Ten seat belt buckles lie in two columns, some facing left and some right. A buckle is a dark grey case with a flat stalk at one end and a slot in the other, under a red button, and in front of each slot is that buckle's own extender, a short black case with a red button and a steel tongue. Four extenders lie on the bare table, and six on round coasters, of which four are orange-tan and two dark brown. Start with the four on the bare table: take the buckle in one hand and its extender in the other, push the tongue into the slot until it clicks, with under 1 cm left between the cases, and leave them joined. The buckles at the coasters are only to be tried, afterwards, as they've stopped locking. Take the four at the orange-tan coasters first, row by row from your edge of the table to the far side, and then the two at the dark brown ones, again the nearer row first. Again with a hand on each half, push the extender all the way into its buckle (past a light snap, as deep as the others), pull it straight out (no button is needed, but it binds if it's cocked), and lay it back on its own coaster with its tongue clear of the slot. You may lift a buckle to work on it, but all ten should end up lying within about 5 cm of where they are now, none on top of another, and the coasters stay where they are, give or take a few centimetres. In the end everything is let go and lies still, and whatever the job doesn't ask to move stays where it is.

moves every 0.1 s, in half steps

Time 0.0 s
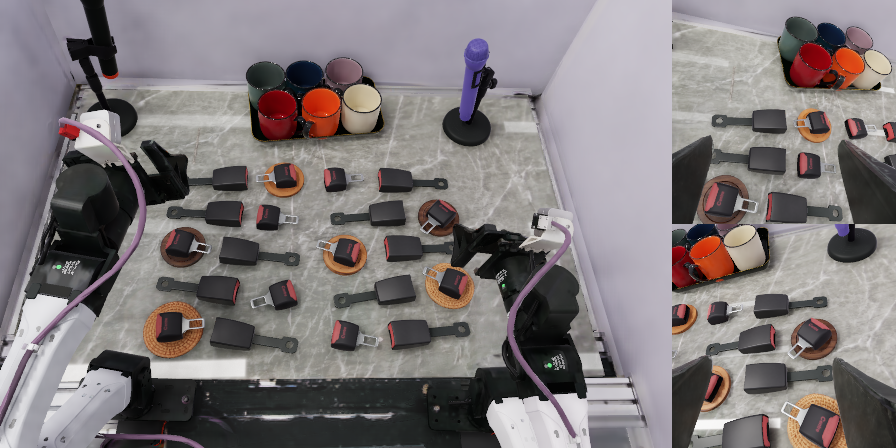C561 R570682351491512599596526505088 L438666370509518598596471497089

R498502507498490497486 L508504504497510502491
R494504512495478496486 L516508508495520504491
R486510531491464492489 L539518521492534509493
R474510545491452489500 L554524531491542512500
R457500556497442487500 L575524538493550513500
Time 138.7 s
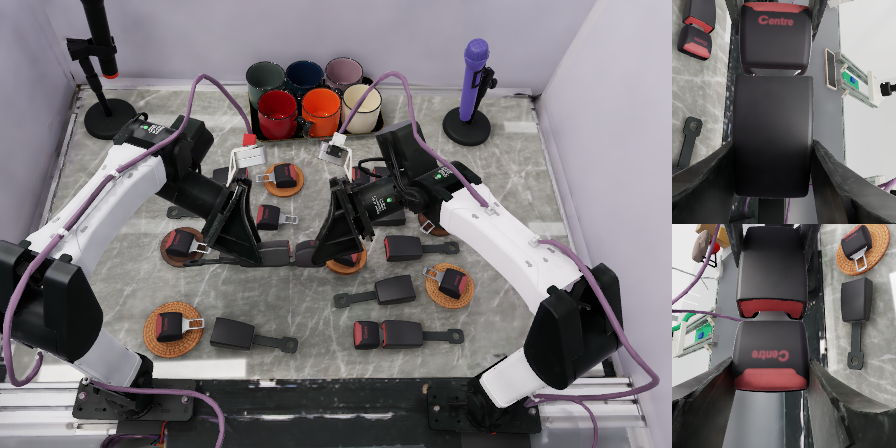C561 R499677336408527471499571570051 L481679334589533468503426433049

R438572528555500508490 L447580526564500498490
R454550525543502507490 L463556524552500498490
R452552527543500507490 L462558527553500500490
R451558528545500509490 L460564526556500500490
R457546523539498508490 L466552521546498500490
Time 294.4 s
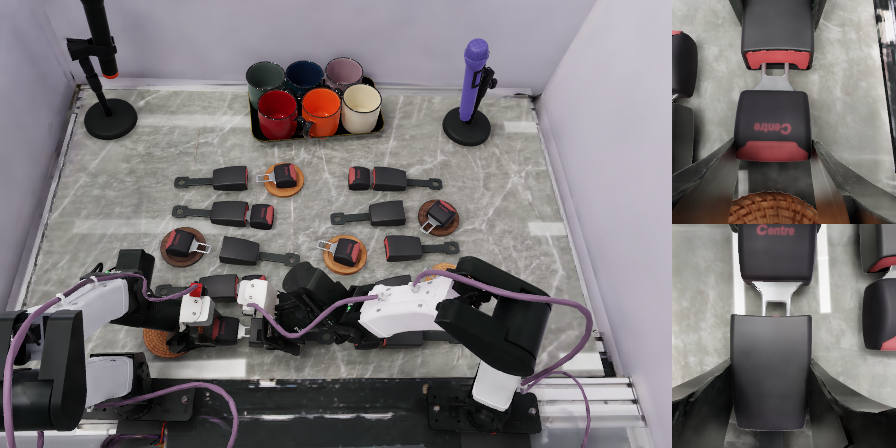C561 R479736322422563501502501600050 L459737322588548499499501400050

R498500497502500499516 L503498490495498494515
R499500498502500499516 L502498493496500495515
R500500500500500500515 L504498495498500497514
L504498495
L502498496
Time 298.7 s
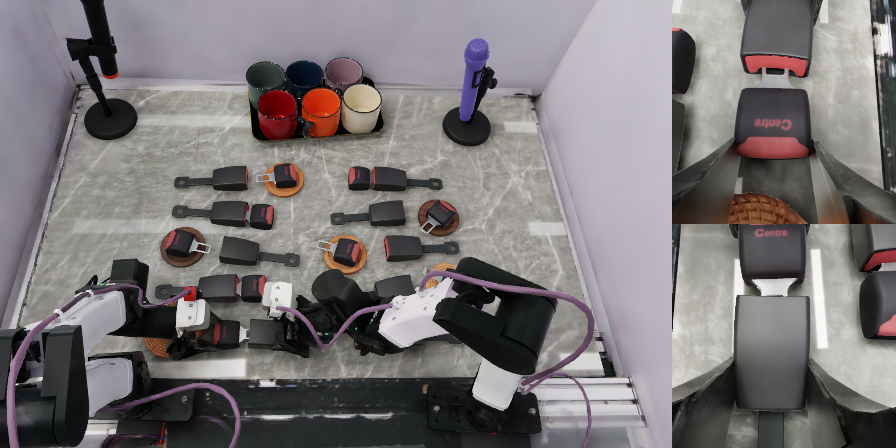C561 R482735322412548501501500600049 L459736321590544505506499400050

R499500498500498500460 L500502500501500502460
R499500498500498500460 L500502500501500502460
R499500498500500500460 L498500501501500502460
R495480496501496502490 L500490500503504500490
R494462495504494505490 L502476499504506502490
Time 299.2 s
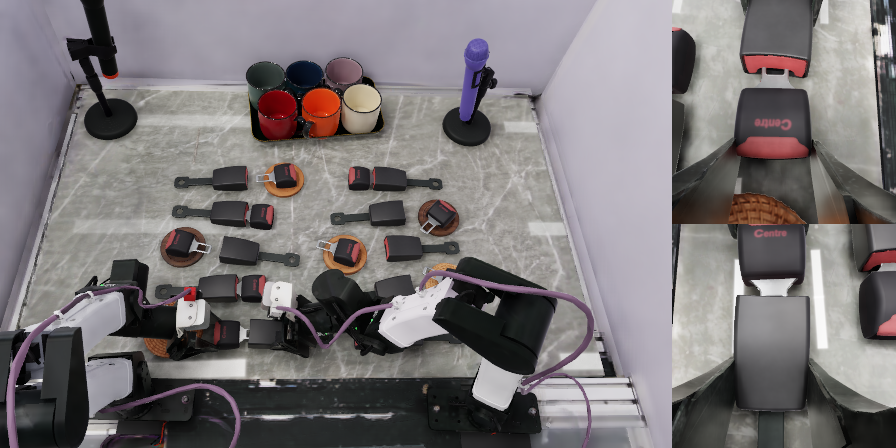C561 R482735322412548501501500600049 L459736320590544505506499400050

R499446498498492504490 L507460502498508501490
R502430503492490503490 L509446508494506499490
R506410518482492503490 L516430521480504497490
R514400527473492501490 L522420526466500496490
R521396524463492498490 L530414522456500496490
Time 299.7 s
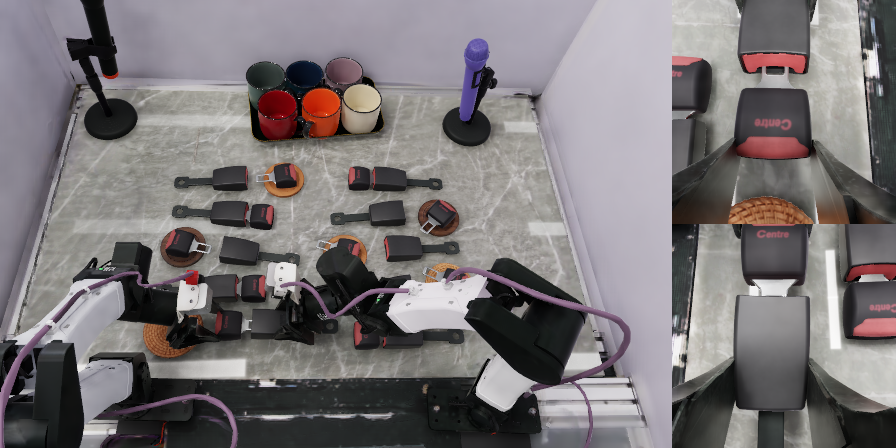C561 R484725325412548494498509600049 L461727324590544500503494400050

R531398514456492496490 L536410517450498494490
R536398497454492495490 L541410507445498492490
R538396491452492497490 L542408498443498491490
R542390485450494498490 L544404494444498493490
R544388481449494499490 L547400492442500494490
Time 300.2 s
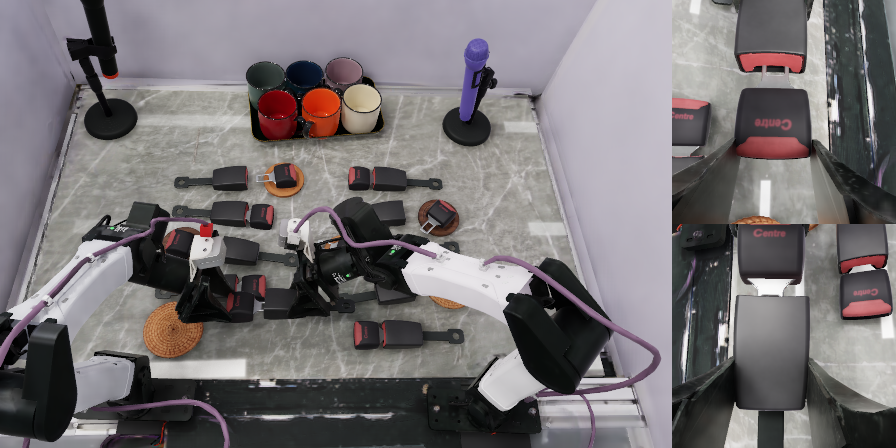C561 R491711329414548481499534594049 L468713327591541489503467406050

R546386475447496500490 L547398486442500494490
R546384472448496502490 L548394483441502492490
R547380466448498502490 L548390478441502492490
R547378463450498504490 L548388478441502495490
R547374459448498505490 L548384473442504497490
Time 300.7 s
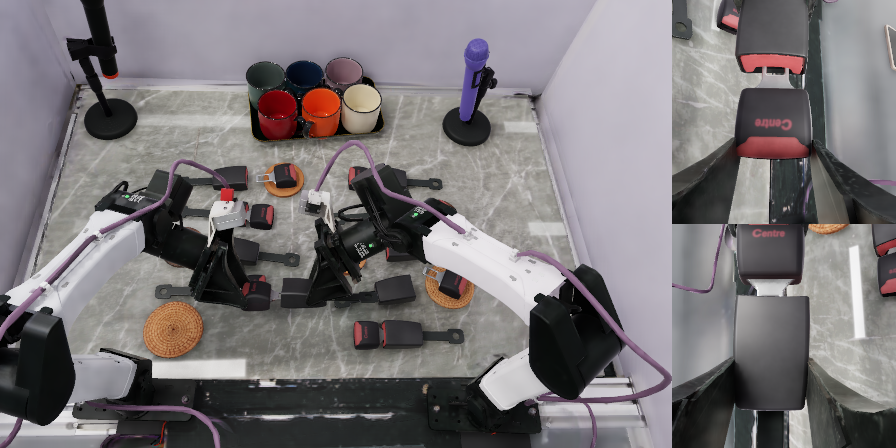C561 R499695328415542470501560580049 L476697326591535477502441419050

R547372456448498505490 L548380470442504497490
R546370455446500506490 L547378469442506497490
R546368452448500508490 L546376467442506497490
R546368452446502509490 L543374467440508498490
R546366452446502509490 L543372467440508498490
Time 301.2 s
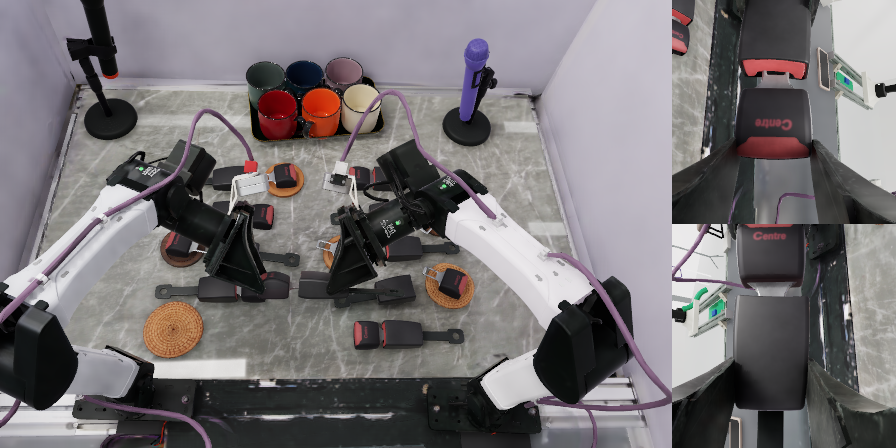C561 R507677325413532463503579561049 L484678323589528466502420439050

R543370451445502510490 L541372468442508500490
R542372453442502510490 L540372467442510500490
R534390456449502509490 L532390470450510498490
R529406462456500509490 L526406475459508496490
R516434472469498509490 L518434481474508495490
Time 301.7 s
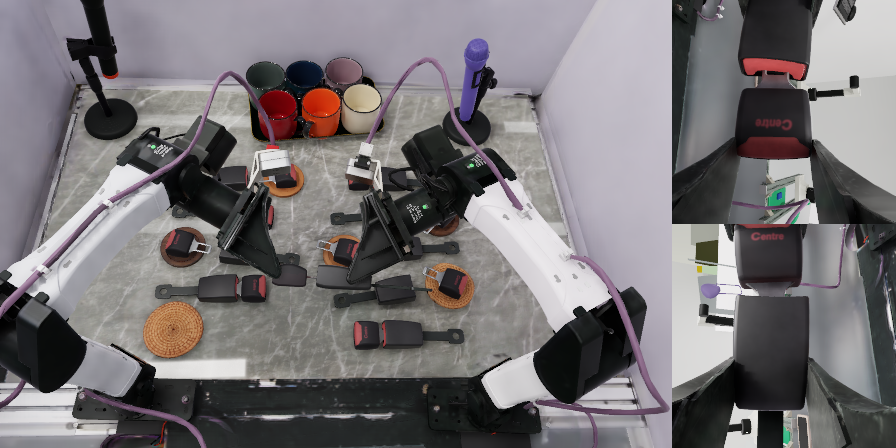C561 R512662321411521459504592539049 L490662320588521457504407464050

R507452479479498509490 L513452487485506494490
R501466489487498510490 L511468494495506491490
R498472491493496511490 L512474496501506489490
R495474494496496511490 L516476498506508485490
R491474495500494513490 L517476499509508485490
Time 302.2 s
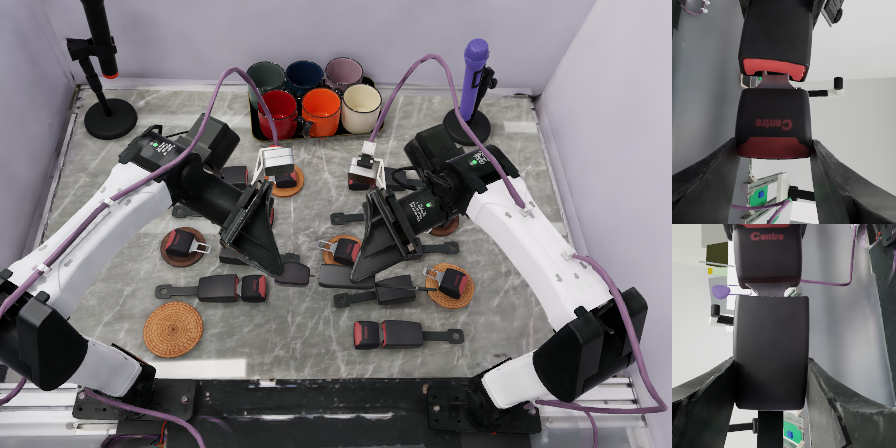C561 R513661320411519459503593536049 L491660320587519456506405470050

R490474497500494513490 L520478500512510483490
R487476500504494515490 L521478501514510482490
R487476500503494513490 L520478500514510482490
R489474499504494515490 L520476500514510482490
R489474499504494515490 L520476500514510482490
R489474499504494515490 L520476500514510482490
R489474499504494515490 L520476500514510482490
R489474499504494515490 L520476500514510482490
R489474499504494515490 L520476500514510482490
R489474499504494515490 L520476500514510482490
R489474499504494515490 L520476500514510482490
R489474499504494515490 L520476500514510482490
R489474499504494515490 L520476500514510482490
R489474499504494515490 L520476500514510482490
R489474499504494515490 L520476500514510482490
R488472497501492517490 L523472497519514475490
R488470494499492518490 L525470493521516468490
R485470497502490522490 L528470496523518467490
R482468499506490524490 L529470498524518466490
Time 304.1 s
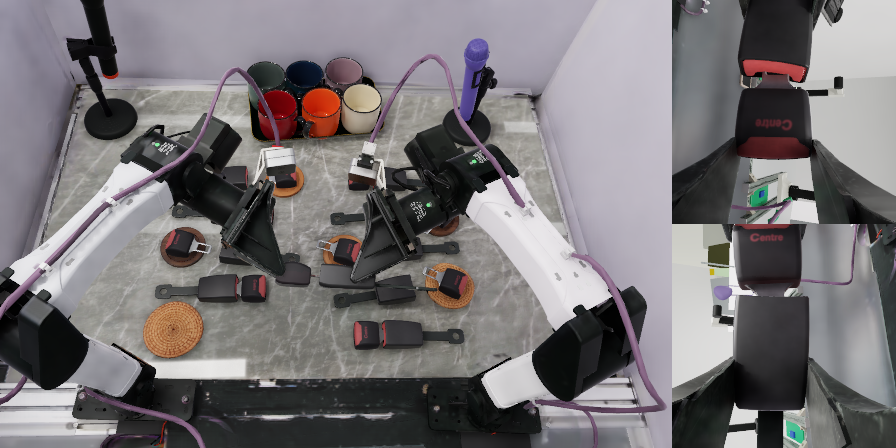C561 R513661320411519459504594535049 L491661320587519455505405469050

R480468500507488525490 L530470500526518465490
R477468500510488525490 L533468500526516468490
R478468502510488525490 L532466498526516468490
R477466500510488525490 L530466500526516468490
R478466502510488525490 L530468500526516468490
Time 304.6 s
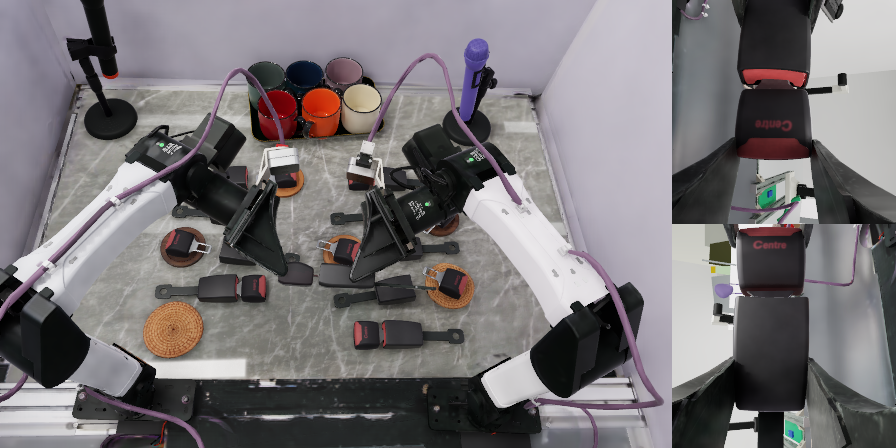C561 R513661320411518458502594535049 L492661320587518454502406467050

R482468499507490522490 L524468499519514473490
R482470499507490522490 L524468499519514473490
R480470497507490522490 L524468499519514473490
R480470497507490522490 L524468499519514473490
R482470499507492522490 L524468499519514473490
R482470499507492522490 L524468499519514473490
R482470499507490522490 L524468499519514473490
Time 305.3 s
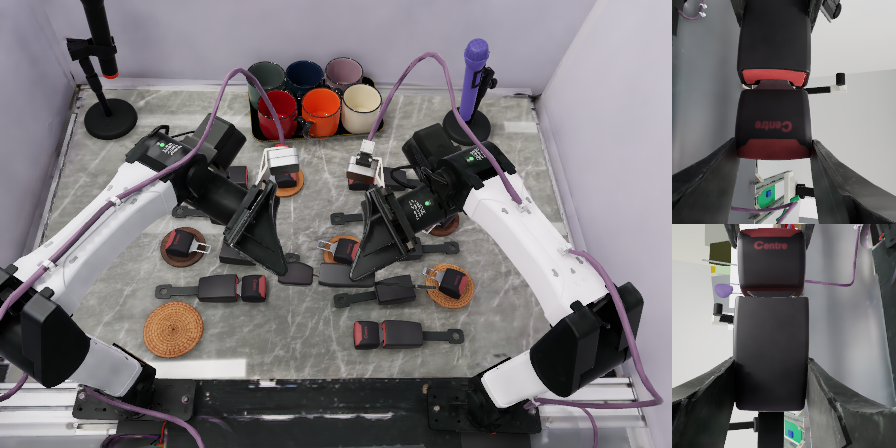C561 R513660320411518458502593535049 L492661320587517453501406467050

R483472498507490522490 L524470499520512474490
R482472499507490522490 L524470499520512474490
R483472498507490522490 L524470499522512473490
R483472498506490521490 L523470500522512473490
R482472496506490521490 L523472500524512472490
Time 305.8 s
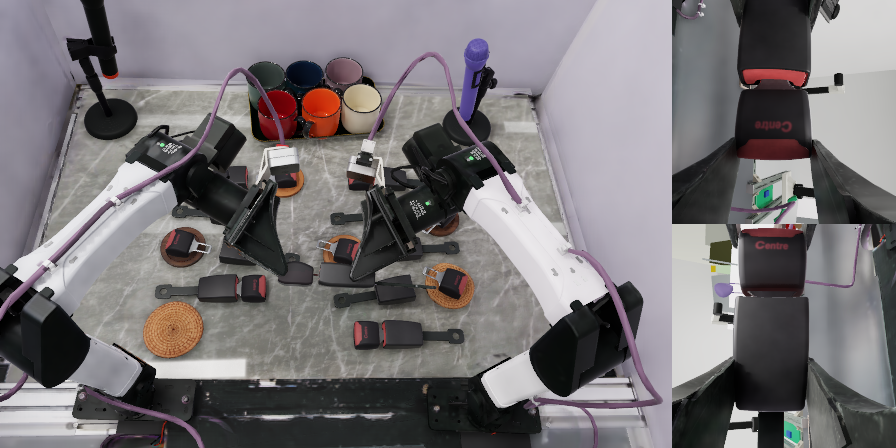C561 R513660320411517458501593536049 L492660320587517453501405468050

R480474497507492519490 L523472500524514472490
R480474497507492519490 L523472500524514472490
R482474499507492519490 L524472499522512473490
R482476499507490519490 L523472500520512474490
R482476499507490519490 L524474502522512476490
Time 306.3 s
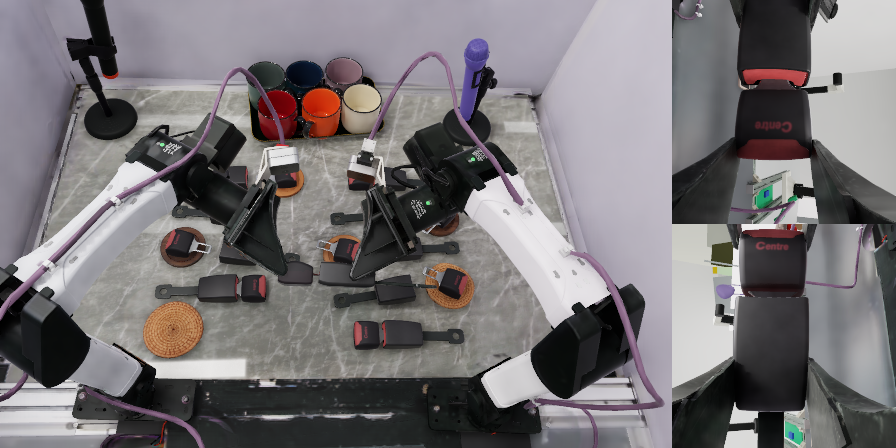C561 R513660320411517458501594535049 L492660320587516453500405468050

R482478499507490519490 L524474502523512474490
R482478499507490519490 L524474502523512474490
R482478499507490519490 L524474502523512474490
R482478499507490519490 L524474502523512474490
R482478499507490519490 L524474502523512474490
R482478499507490519490 L524474502523512474490
R482478499507490519490 L524474502523512474490
R482478499506490518490 L524474502523512474490
R490478497501494512490 L516472498518510478490
R499480498495500506490 L509472495515508481490
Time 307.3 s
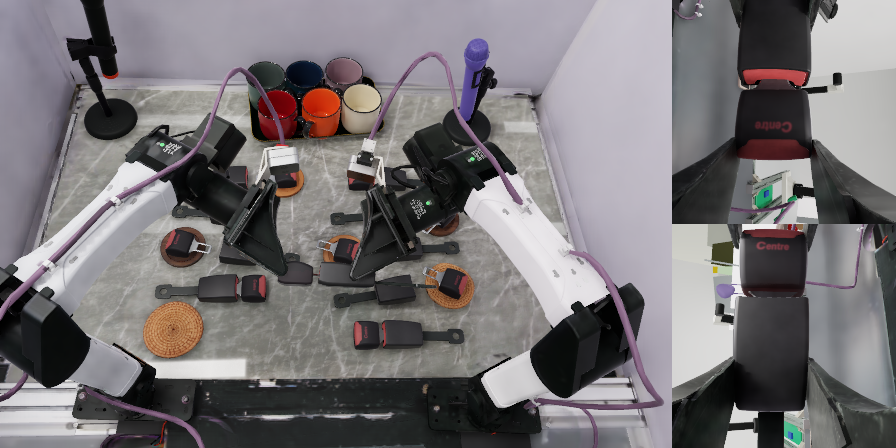C561 R513660320411516458500594535049 L492660320587516453500405468050

R505480494490502503490 L502470493511506484490
R510482490487504500490 L497468490505504486490
R510482487487502500490 L496468488503502488490
R513482485486504498490 L492468486500502490490
R518482481484504495490 L488468484497500492490
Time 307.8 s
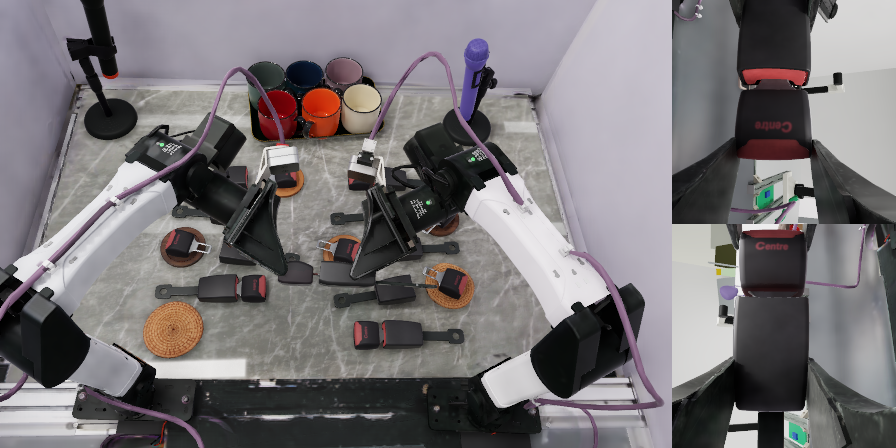C561 R513660320411516458501594533049 L492660320587516453500405468050

R520484480482506493490 L484468482495500494490
R521484478481506492490 L483466478494500495490
R523484477481506492490 L482466476492500496490
R526484478480506490490 L479466476490498497490
R527484476477508490490 L478466474489498499490
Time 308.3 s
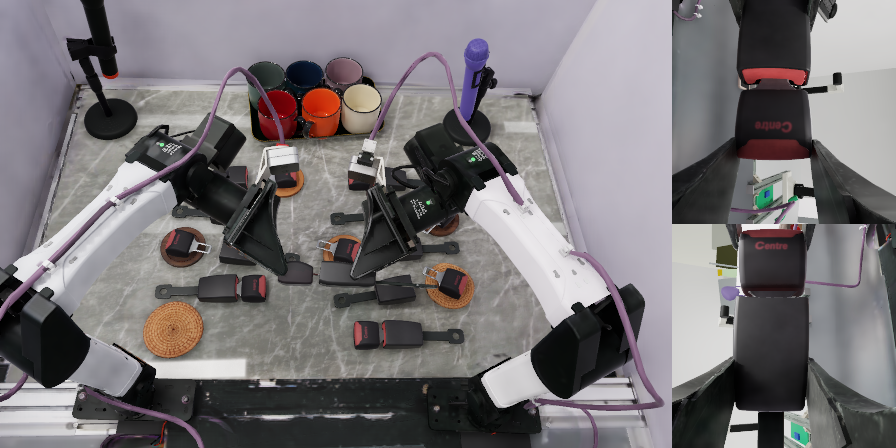C561 R513659320411516458502594533049 L492660320587516453500405468050

R529484475477508490490 L476464473489498499490
R528484474476508488490 L476466473489498499490
R528484474477508490490 L476464473489498499490
R529484475477508490490 L476464473489498499490
R528484474479508489490 L476466473489498499490
R528484474479508489490 L476466473489498499490
R528484474479508489490 L476466473489498499490
R528484474479508489490 L476464473489498499490
R528484474479508489490 L476466473489498499490
R528484474479508489490 L476466473489498499490
R528484474479508489490 L476466473489498499490
R528484474479508489490 L476464473489498499490
